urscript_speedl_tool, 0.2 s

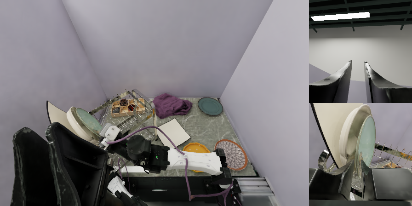R -227 431 219, -89 -16 42, 44 -18 88, 17. L -118 109 47, -14 -98 14, 98 -12 14, 28. Camera 880, -2 74 67, 100 3 0

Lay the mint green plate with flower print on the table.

speedl(in_tool([-0.035, 0.016, 0.027, 0.00, 0.00, 0.00]), a=5) # right
rq_move(207) # right
speedl(in_tool([0.000, 0.000, 0.000, 0.00, 0.00, 0.00]), a=5) # left
rq_move(175) # left
